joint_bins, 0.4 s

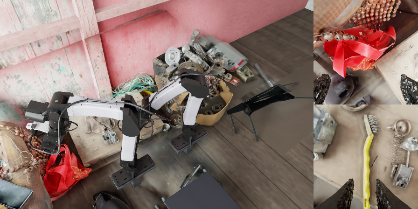R joints 58 84 41 -24 13 30, 195 65 48, 40 18 -90, 41 -91 0, 32. L joints 56 81 88 -77 2 5, 171 413 254, 21 26 -94, 76 -65 -1, 93. Camera -499 377 1064, 56 -38 -74, -56 -83 0

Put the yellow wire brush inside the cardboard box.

127 139 123 139 127 127 85 128 128 128 128 128 128 255
